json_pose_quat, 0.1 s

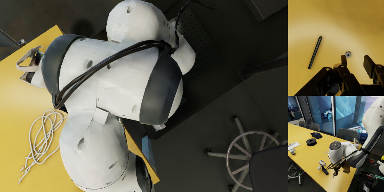R 407 356 146, 4 -8 -100, -37 92 -9, 36. Camera 129 131 997, -1 -2 -100, -85 53 0
{"arm": {"position": [0.407, 0.356, 0.146], "rotation": [0.015, -0.189, 0.981, -0.042], "gripper": 0.036}}

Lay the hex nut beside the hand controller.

{"arm": {"position": [0.408, 0.357, 0.144], "rotation": [0.014, -0.189, 0.981, -0.042]}}
